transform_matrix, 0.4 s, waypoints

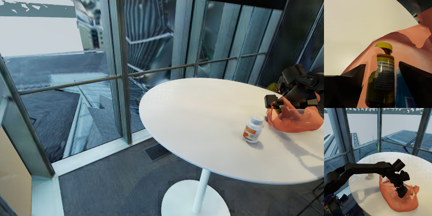R 550 -287 44, 37 -56 -74, -71 -69 17, 58. Camera 293 563 395, 73 -46 -49, -52 -86 4
matrix: 0.606 -0.706 0.367 0.550 -0.461 -0.687 -0.562 -0.287 0.649 0.171 -0.741 0.044; gripper: 0.058

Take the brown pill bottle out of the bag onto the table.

matrix: 0.613 -0.705 0.357 0.555 -0.462 -0.686 -0.562 -0.293 0.641 0.180 -0.746 0.033; gripper: 0.059
